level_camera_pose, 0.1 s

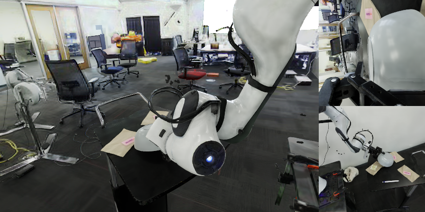R -23 377 575, -30 40 87, 13 92 -38, 87. Camera 449, -2 41 91, 100 5 0
R494594394470540587513592462087

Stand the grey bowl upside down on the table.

R496597391472546584514589456087
